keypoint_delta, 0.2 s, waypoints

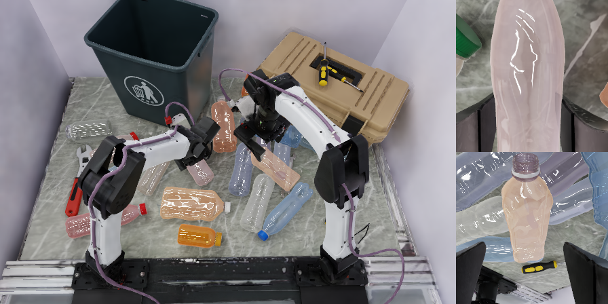R 140 812 511, -8 99 6, 66 1 75, 87. L -96 927 538, -24 82 52, 84 -10 54, 59. Camera 957, 2 85 52, 100 -3 0

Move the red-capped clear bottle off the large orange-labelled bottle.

R504514500503499490511501495 L500499500470505479527497516
